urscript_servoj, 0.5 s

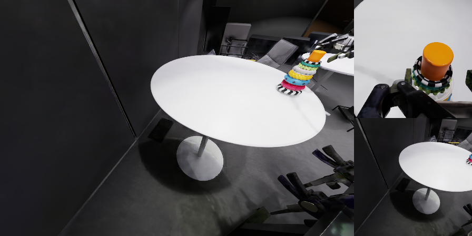R joints -40 41 -7 -86 51 92 43, 560 -296 171, 27 77 -59, 95 -32 1, 77. Camera 351 492 328, 62 -30 -73, -43 -90 1
servoj([-0.7049, 0.7242, -0.1154, -1.4950, 0.8888, 1.6045, 0.7492])
rq_move(33)

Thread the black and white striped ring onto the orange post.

servoj([-0.8377, 0.8131, -0.1271, -1.1868, 0.8419, 1.3594, 0.8341])
rq_move(34)
